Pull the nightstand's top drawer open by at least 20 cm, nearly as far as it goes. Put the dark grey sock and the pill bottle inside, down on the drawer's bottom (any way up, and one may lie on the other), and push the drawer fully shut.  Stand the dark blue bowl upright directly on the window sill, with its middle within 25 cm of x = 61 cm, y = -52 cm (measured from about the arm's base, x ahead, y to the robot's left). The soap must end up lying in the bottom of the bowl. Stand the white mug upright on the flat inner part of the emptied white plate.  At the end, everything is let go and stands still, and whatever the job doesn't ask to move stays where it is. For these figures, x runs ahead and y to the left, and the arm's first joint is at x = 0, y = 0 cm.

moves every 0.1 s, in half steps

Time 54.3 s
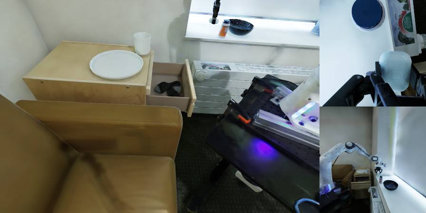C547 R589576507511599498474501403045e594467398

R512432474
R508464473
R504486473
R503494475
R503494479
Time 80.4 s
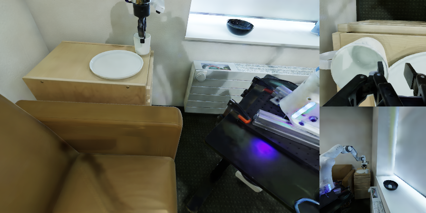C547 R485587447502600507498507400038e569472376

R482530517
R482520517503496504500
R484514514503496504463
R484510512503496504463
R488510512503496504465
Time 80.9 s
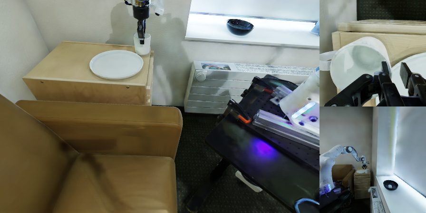C547 R484590449502600507498507400021e568474377

R487512510503496504475
R489512508502496502484
R493512505502496502494
R494512503502496502495
R494512503502496502495
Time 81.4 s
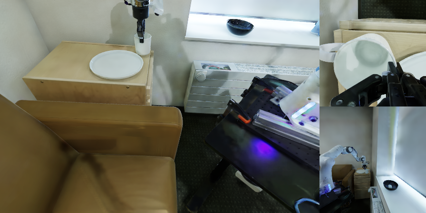C547 R483590449501600508498508400006e568475377

R496486503500498502495
R496460503
R496440503
R496420501
R500424500
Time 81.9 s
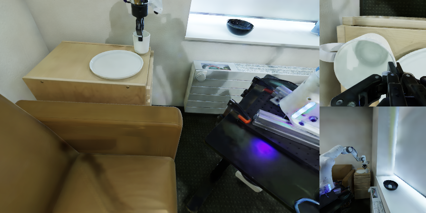C547 R481587450499600509499509400006e568475377

R509434495
R515446492
R517456492
R519460491
R517460492
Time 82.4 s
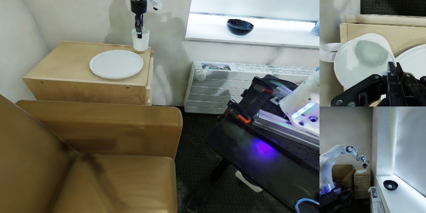C547 R481584450499600509499509400006e569473377

R515462494
R513472494
R514486496
R512500496
R508508499
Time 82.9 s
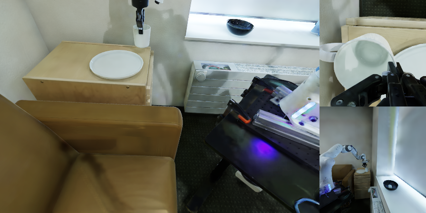C547 R483579450500600508499508400006e570470376

R502508500
R496504503
R494500503
R492500503
R492500503
R492500503
R492500503
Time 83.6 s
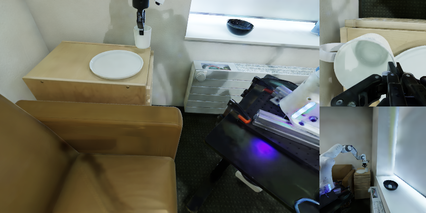C547 R483580449501600508499508400006e570470376

R494500503
R496500503
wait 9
R478500475
R456500448
R426498405
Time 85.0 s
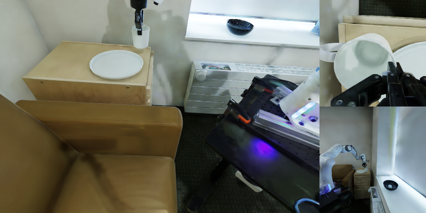C547 R480579446500600508500508400006e569470374

R403498372
R391500354
R390500350
R403508368499504496495
R414516389499506496495
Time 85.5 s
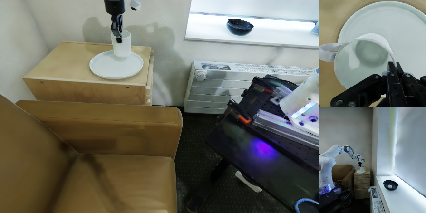C547 R459578418498600509502509400006e563474364

R446538435499506496495
R472556474499506496495
R494562501497506494495
R502558512497506496495
R501538510498506498495
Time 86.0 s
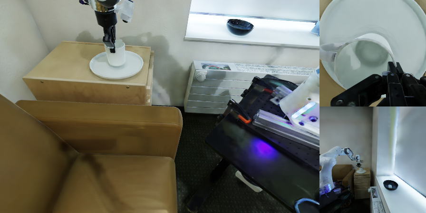C547 R455586412500600510502510400006e559481362

R497520506498506500495
R496512503498506500495
R498510500498506500495
R498510500498506500495
R500510500498506498495
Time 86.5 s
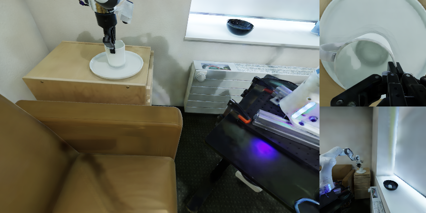C547 R454587412500600510501510400006e559482362

R500510500
R502510500
R502510500
R504510499
R504510497
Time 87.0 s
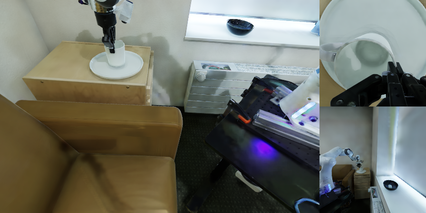C547 R454587413500600509499509400006e558483363

R504510497
R504510497
R504510497
R504510497500500500532
R504510497500500500532
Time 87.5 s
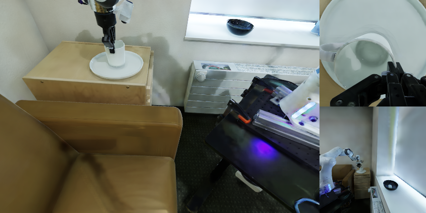C547 R454588412501600509499509400012e558483363

R504510497500500500531
R500498498500500502521
R496448501501500504512
R498406498
R530364486500500502540
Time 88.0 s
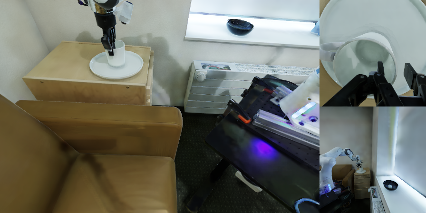C547 R453585413499600510499510400039e559482363

R565338473498500498540
R609344454497500494540
R639358440497500494540
R645388437497500492531
R639412440497500494522
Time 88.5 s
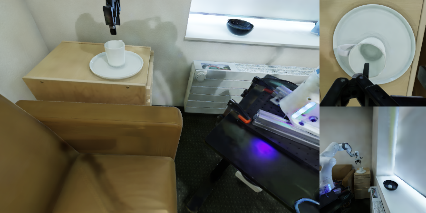C547 R463561408499600509499509400080e569461359

R607446455497500496513
R577472471
R552488483
R537496491
R527496494
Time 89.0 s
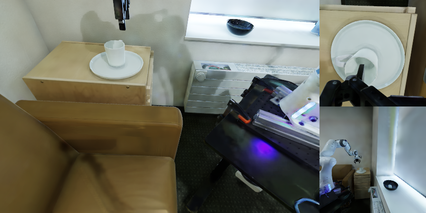C547 R472556405500600508499508400089e577452356

R523494495
R520494495
R512498496
R506500497
hold
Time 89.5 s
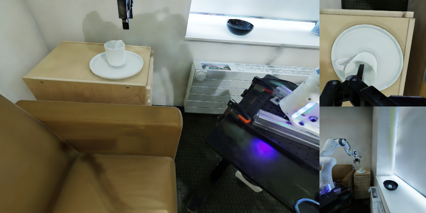C547 R475555404500600509499509400089e579449355

R496504501
R494502503
R494502503
R494502503
R494502503
R494502503
R494502503
R494502503
R494502503
R494502503
R494502503
R496502503
hold
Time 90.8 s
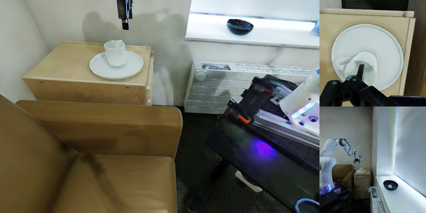C547 R475555404500600509499509400089e579449355

hold
hold
hold
hold
hold
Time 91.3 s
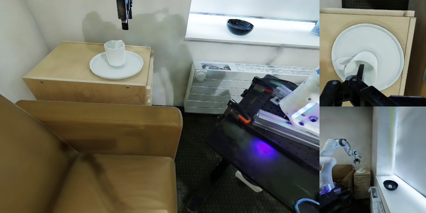C547 R475556404500600509499509400089e579449355

done
